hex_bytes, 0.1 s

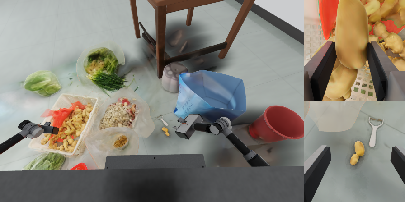R 140 811 326, -45 79 41, 66 -1 75, 50. L -729 874 303, -29 94 21, 95 30 -2, 24. Base. Camera 1097, -2 85 53, 100 3 0

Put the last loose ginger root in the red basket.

80080080080080080065071C8BD72A7D77AE812D758008007FE
